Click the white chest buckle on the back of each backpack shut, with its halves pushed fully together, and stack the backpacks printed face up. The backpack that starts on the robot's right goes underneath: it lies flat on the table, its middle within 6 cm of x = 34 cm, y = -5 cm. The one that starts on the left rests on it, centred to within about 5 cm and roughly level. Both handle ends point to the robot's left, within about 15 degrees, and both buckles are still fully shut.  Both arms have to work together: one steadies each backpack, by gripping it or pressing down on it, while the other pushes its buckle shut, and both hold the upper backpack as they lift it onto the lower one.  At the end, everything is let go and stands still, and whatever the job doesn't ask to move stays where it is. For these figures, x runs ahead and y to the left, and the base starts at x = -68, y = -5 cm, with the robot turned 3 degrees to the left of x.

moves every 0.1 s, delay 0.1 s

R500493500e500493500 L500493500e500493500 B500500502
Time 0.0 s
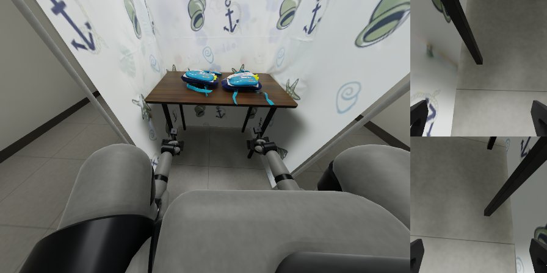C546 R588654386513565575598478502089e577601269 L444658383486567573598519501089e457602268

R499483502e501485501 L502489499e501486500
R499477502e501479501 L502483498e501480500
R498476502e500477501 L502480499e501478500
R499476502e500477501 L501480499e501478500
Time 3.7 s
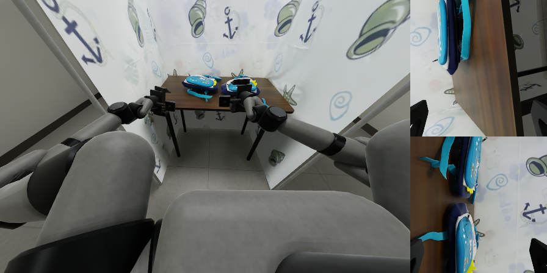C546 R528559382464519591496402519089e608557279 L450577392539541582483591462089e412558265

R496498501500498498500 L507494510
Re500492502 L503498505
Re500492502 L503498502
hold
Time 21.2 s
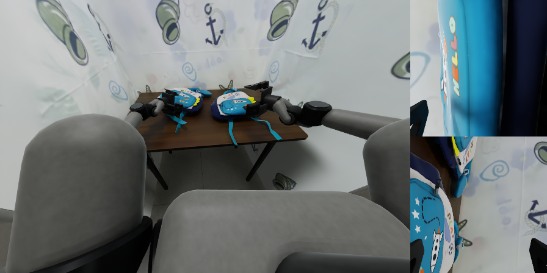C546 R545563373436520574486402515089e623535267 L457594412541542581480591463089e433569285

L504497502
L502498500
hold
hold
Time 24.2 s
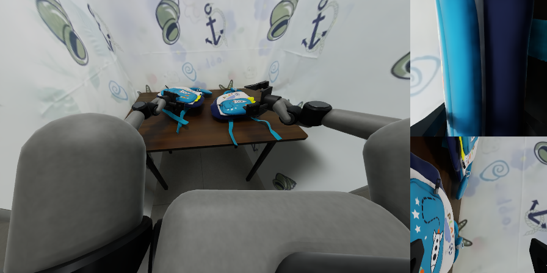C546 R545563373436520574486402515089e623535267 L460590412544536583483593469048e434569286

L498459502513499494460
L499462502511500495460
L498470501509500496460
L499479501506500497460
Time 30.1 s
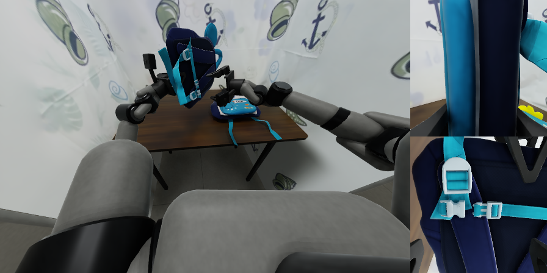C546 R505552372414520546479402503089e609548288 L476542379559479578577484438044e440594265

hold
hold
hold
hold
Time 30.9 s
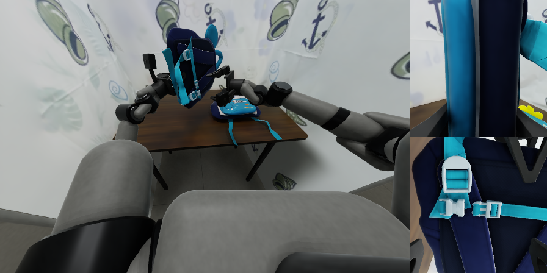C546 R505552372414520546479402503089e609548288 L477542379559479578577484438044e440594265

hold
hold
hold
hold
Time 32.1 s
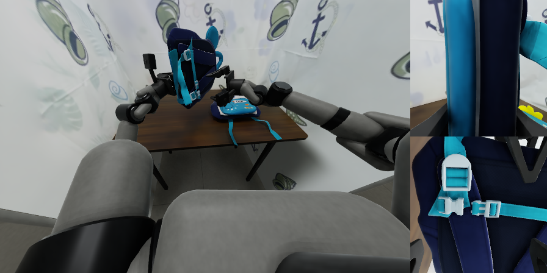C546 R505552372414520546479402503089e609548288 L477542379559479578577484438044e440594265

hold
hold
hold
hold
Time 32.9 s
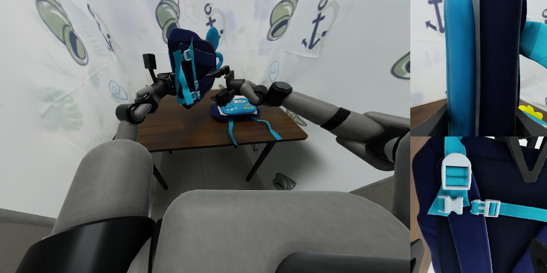C546 R504552372414520547479402503089e608549289 L477542379559479578577484438044e440594265

R478511508495504502500
R476512510494506503500
R478509509496504502500
R482505507498502501500
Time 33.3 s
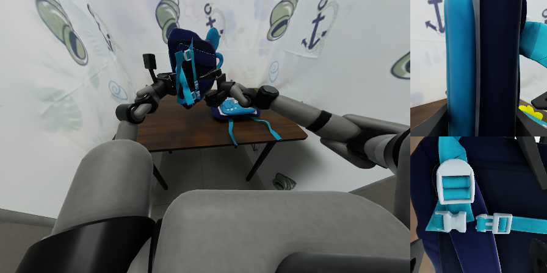C546 R496556375416521551481402509089e603553293 L477542379559479578577484438044e440594265

R491503507
R494502504
R498500503500500501487
R500500502499501500487
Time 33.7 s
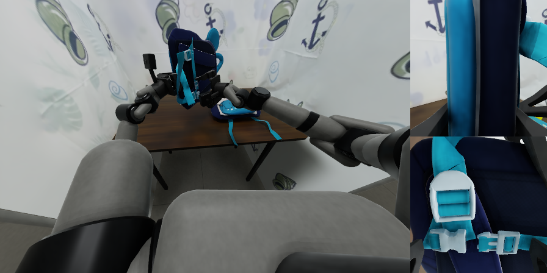C546 R492557377417521551482402511087e600555295 L477542379559479578577484438043e440594265

R501501500499501500483
R501501499500500500491
R501502499500500501485
R501502499500500501491
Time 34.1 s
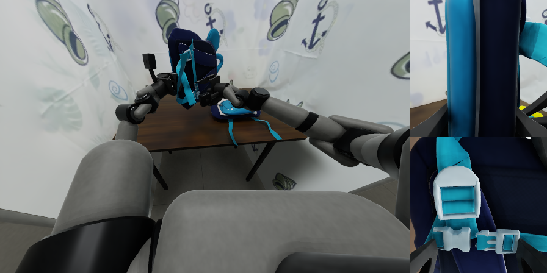C546 R492558378417522552481402512064e599555295 L476541379559479578577484438043e440594265

R500502499500500501485
R500503499500500501491
R501504498500500500485
R501505498500500500491
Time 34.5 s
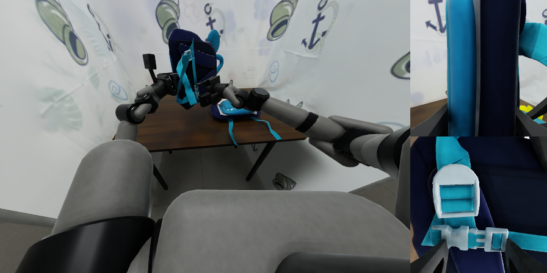C546 R492558378417521552482402511046e599555295 L476542379559479578577484438043e440594265

R501504498500500500493
R500502499
R500500499500500501527
R500499499500500501528
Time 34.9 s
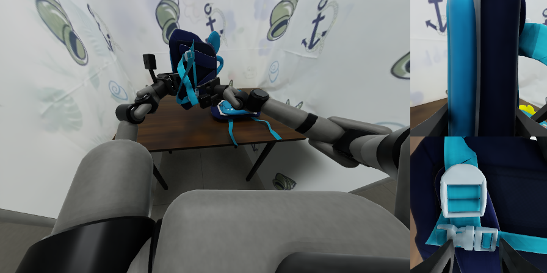C546 R492560377417522552481402511042e599556295 L476542379559479578577484438043e439594265

R501499499500500501517
L500498500
hold
hold
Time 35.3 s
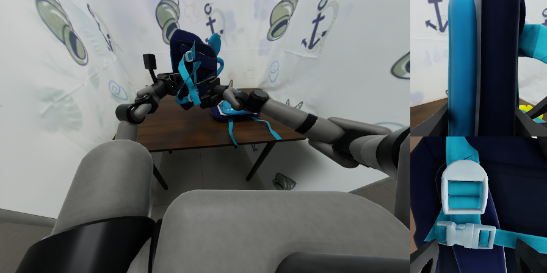C546 R492560377417521552482402511064e599556295 L477542379559479578577484438043e439594265

hold
hold
hold
R506497495500499500507
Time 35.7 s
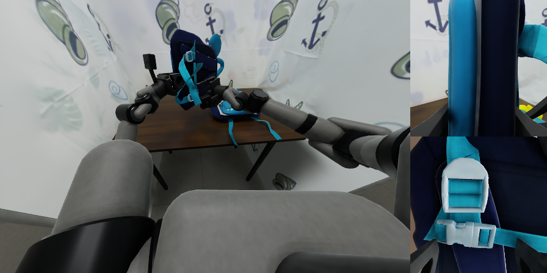C546 R493560377417521552482402511064e600556294 L477542379559479578577484438043e439594265

R512495491500499500507
R523493486499500500516
R529490483499500500512
R528491485500501499514
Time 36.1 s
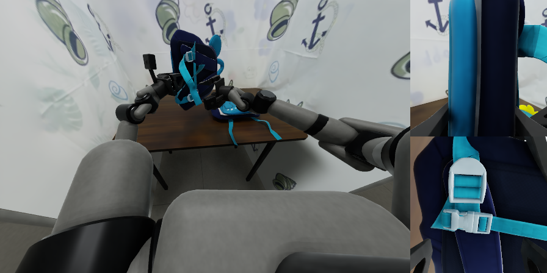C546 R498558373417521551482402511078e605553291 L476542379559479578577484438043e439594265

R524494488500501499509
R514496493500500500505
R506497498
hold
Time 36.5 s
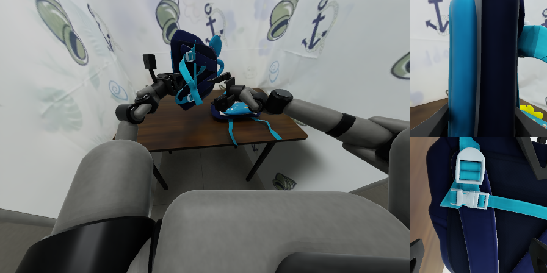C546 R506556369418522552481402511089e611548285 L476542379559479578577484438043e439594265

hold
hold
hold
hold
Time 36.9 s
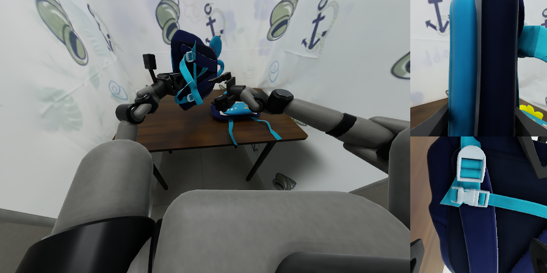C546 R506557369418522552481402511089e612548285 L476542379559479578577484438043e439594265

hold
hold
hold
hold
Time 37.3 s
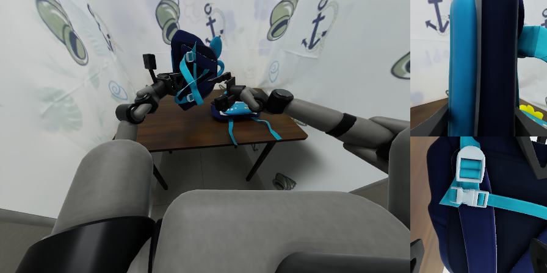C546 R506556369417522552481402511089e612548285 L476542379559479578577484438043e439594265

hold
hold
hold
hold
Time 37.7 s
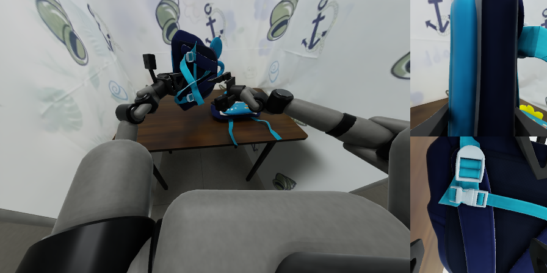C546 R506556369417522552481402511089e612548285 L476542379559479578577484438043e439594265

hold
hold
hold
hold
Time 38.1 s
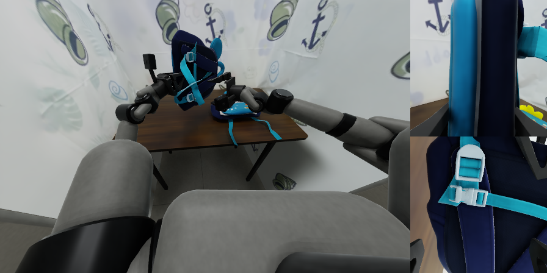C546 R506556369417522552481402511089e612548285 L476542379559479578577484438043e439594265

hold
hold
hold
hold
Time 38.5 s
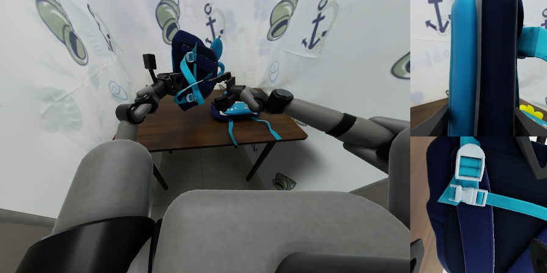C546 R506556369417522552481402511089e612548285 L476542379559479578577484438043e439594265

hold
hold
hold
hold
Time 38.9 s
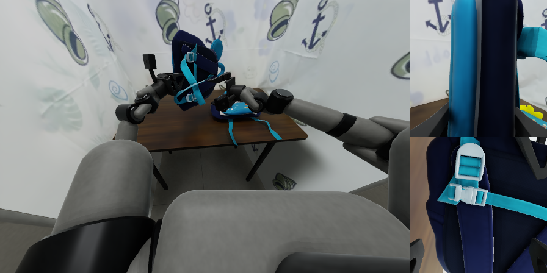C546 R506556369417522552481402511089e612548285 L476542379559479578577484438043e439594265

hold
hold
hold
hold
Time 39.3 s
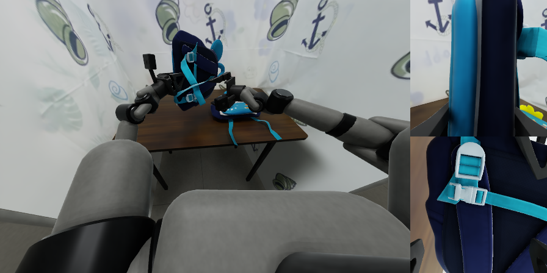C546 R506556369417522552481402511089e612548285 L476542379559479578577484438043e439594265

hold
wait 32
B498499506
B495497512
B491495517
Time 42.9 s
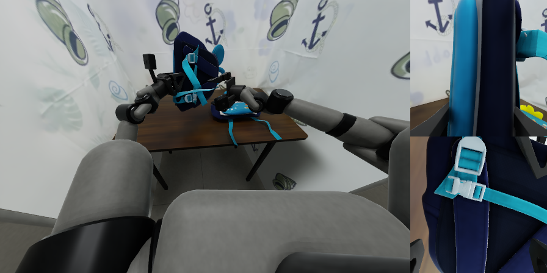C546 R506556369417522552481402511089e612548285 L476542379559479578577484438042e439594265

B489493518
B487492519
B487491519
B487491519
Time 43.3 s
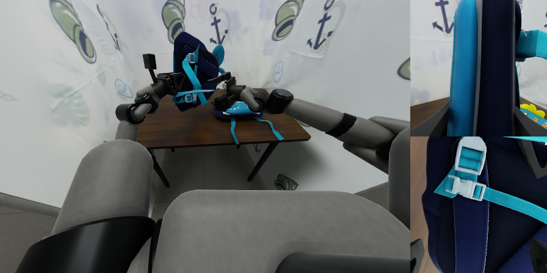C547 R504558370417522551481402511089e610550286 L474544379558479579577484438042e438596266

B487491519
B487491519
B487491519
B487491519
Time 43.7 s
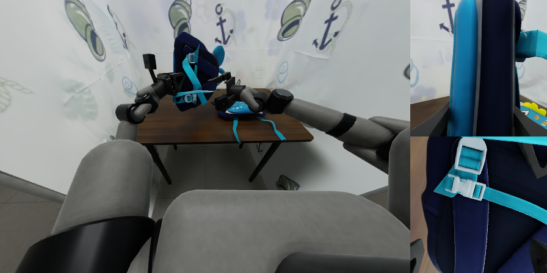C547 R508557367418522553481402511089e612549282 L479542378560479577576484436042e440594265

B487491519
B487491519
B487491519
B487491519
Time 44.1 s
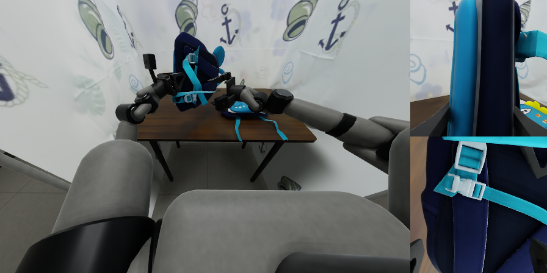C546 R505556369419522554481402512089e607548282 L475541380561479576575484436042e435593268

B487492519
B487492519
B487492519
B487491519
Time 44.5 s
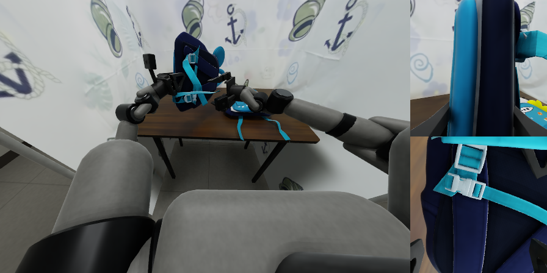C547 R504555367417522552481402511089e610547283 L474540377559479578577484438042e437592264

B486491519
B486491519
B486491519
B487491519
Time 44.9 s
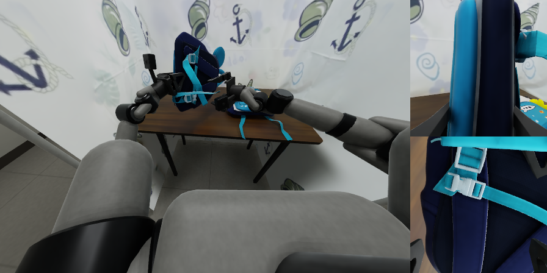C546 R504554371418522553481402511089e609546286 L474539381559479578576484437042e436591268

B487491519
B487491519
B487492519
B487492519
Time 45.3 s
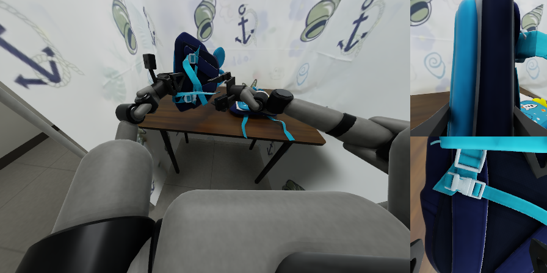C546 R504557369418522553481402511089e608549283 L475542380560479577576484437042e436594267

B487492519
B487491519
B486491519
B486491519
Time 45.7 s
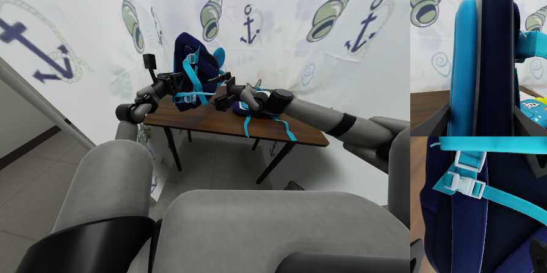C546 R506556368418522552481402511089e611548283 L476541378559479578576484437042e438593265

B486491519
B487492519
B487492519
B487492519
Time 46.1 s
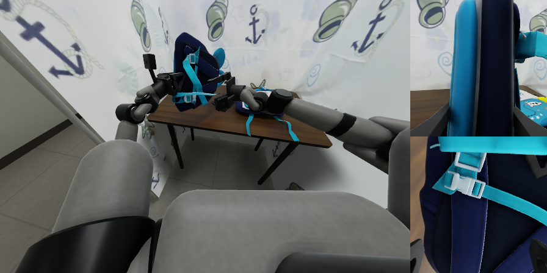C546 R506554369418522554481402511089e610546283 L477540380560479577575484436042e437592267

B490494513
B493496508
hold
hold
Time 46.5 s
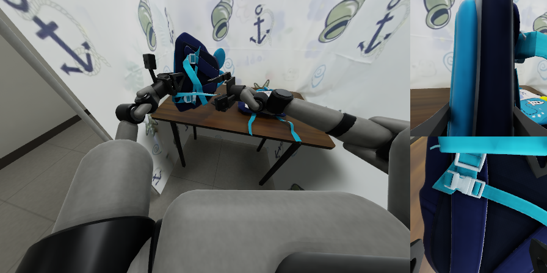C546 R505554368419522554481402512089e608546282 L476540379561479576575484436042e435591267

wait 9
R501499500
hold
R506501501499504500500
R511503502499507500500
R522506504499512500500 L503501503501496503490
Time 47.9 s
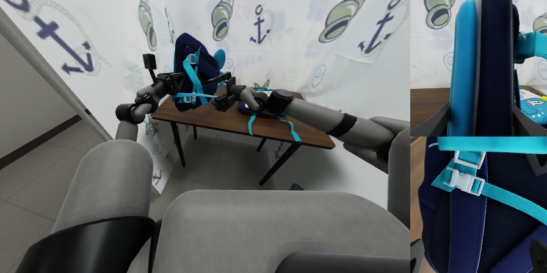C546 R506554369420522556482402512089e609546281 L476540379561479576575484436042e435591267

R529510506499515500500 L506502505501493505490
R534513506499518499500 L511502509501489508490
R537513507498520499500 L513500512501487511490e494489510
R538512507499520499500 L516500515502484514490e495486515
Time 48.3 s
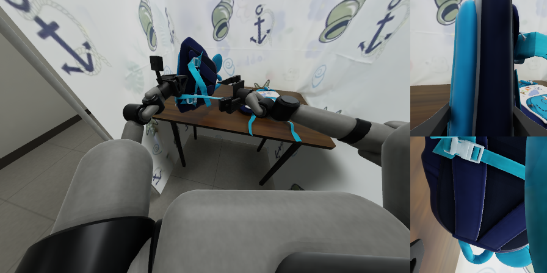C546 R517557371434522572486403517089e612544276 L478543382553484583583490445042e436591268

R538512507499520499500 L516499515503482516490
R538513506499520499500e503487493 L517499516502481515490
R537511506499520500500e501487496 L516499516502481515490
R538509507499520499500 L515499517502481515490
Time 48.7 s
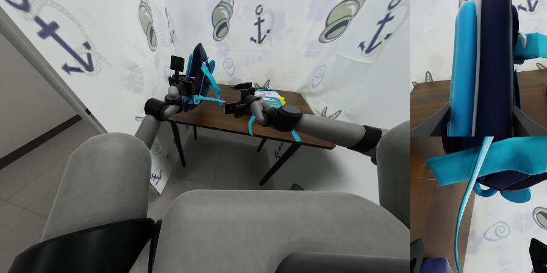C546 R532564373456525586491403524089e614542272 L486546389534492594594510467042e437587275

R539502510501520499500 L514499518502481515490e531499525
R535506506500519499500 L515498518502481514490e544507524
R535510505499519500500 L517498517503481513490
R534510505499519500500e495500507 L519499516502482513490
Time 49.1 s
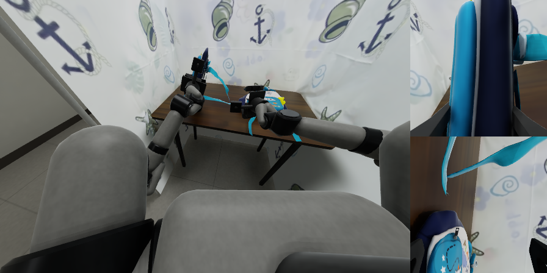C546 R548566377483525595496403525089e614541272 L491549396509495599595532493042e449587284

R535511506499520500500e494501509 L517499516502481514490
R537511507499520499500 L517498515502481514490
R536503508501520499500 L519499515502482513490
R536507507499520500500 L517500514501483513490
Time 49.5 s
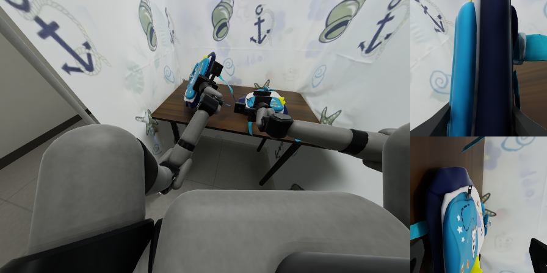C546 R562572378509527596504404527089e612544275 L498552403484492598584551517042e470588290

R537510507499520500500 L517504513500483513490
R535511507499519500500 L512507509496487514490e541490504
R532512507499517500500 L507509506493490514490
R526508510499513500500 L495511502489493516490
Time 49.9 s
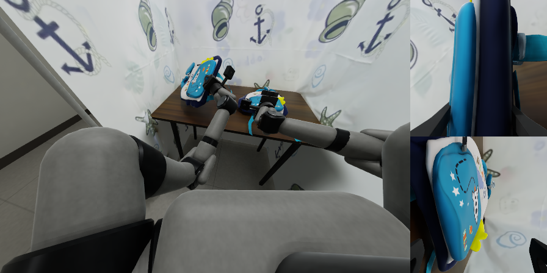C546 R575575381531528591510404526089e609549278 L504554407469490594570565530042e488586292

R522505512499509500500 L492513500487495518490
R514502511499505500500 L490512498486498518490e485496504
R509500510 L488513498485497518490e483494505
R504500507 L488515497484497518490
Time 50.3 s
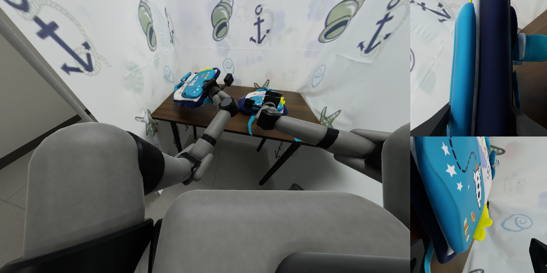C546 R584578385543529585513404526089e607552281 L501563408464502593549586517042e483582295

R502498504 L488513498485498519490
R501497502 L485511499486497519490
R500497502 L484510499486497519490
R501497502 L486510499487497515490
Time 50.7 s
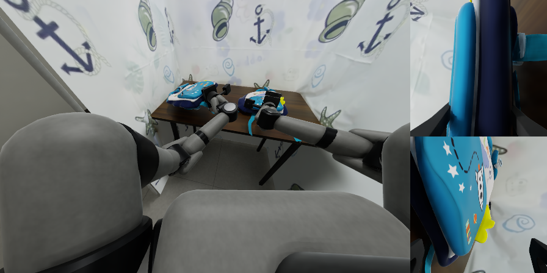C546 R584579386543529585513404526089e606552282 L498573407461516590526596494042e475576299

R501497501 L486509499488498512490
R501498501 L489511500490498507490
R501498501 L493514500491499504490e499494502
R501498500 L494517499492498500490e502502499
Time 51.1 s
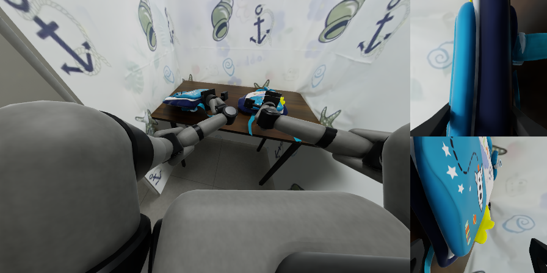C546 R584579386543529585513404526089e606552282 L495579407457526586513596477042e470568303

L497524498492499497490
L498528498492499495490
L498533497490499494490
L497536495491498495540
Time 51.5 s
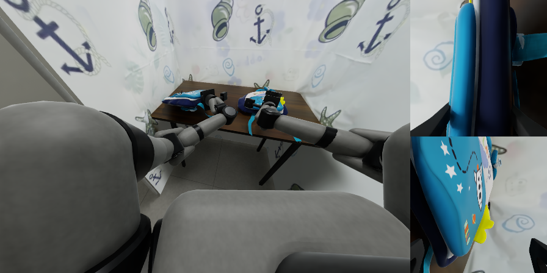C546 R585578386544529585513404526089e606552282 L495581408457529586513596474042e471569303

L495537495491498496540
L494530495494498498540
L496508499499499500522
L496499500501499500508
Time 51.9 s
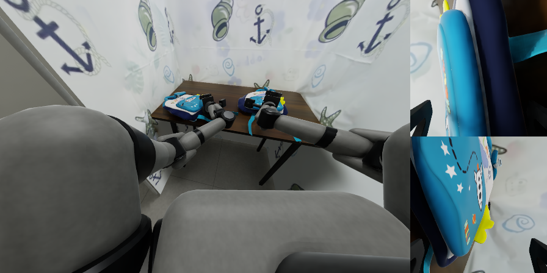C546 R585578386544529585513404526089e606552282 L495593406458539582517592465084e472572302

L497500499e502504498
L497499500
L497502499
L499503498
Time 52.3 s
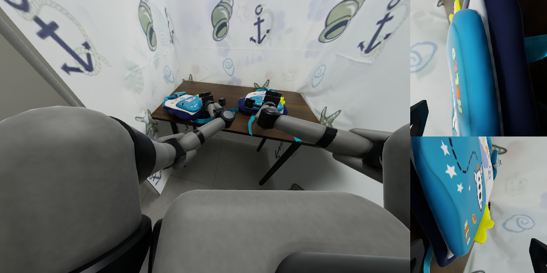C546 R585578386544529585513404526089e606552282 L494591407458537583516593467089e472572301

L498502499
L498502499
hold
hold
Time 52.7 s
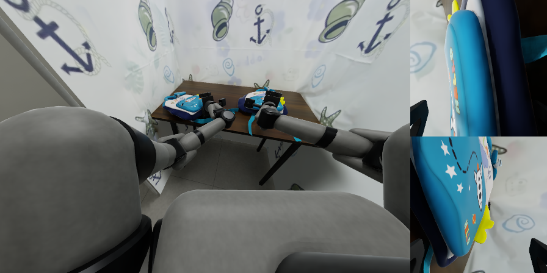C546 R585578386544529585513404526089e606552282 L494592407458537583516593466089e472572301

hold
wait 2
R501505501 L502498494500501500500
R502511502 L504498489500503500500
R503519505500501500500 L510496482500507501500
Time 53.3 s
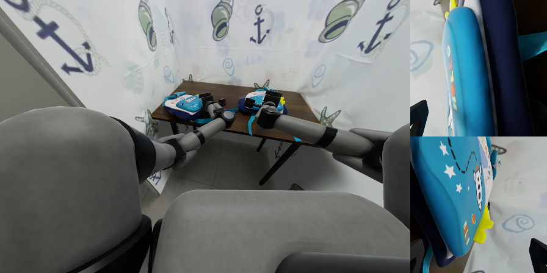C546 R585578387543529585513404526089e606553282 L495592405459539583518592466089e471573301

R505528505 L508496477500508501500
R506527510 L509491476500509501500
R508521514 L508484478501510501500
R511510520 L505473485501511502500e470491495
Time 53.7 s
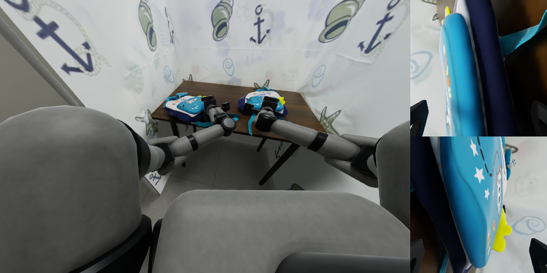C546 R587588390544530584514405527089e604558283 L500591396469540586515592463089e462573299

R512505524 L503466490501512502500e470489495
R512501526e490505509 L500460497502513502500
R511500525e489505509 L499453501502514501500
R507498520 L493454505503515501500
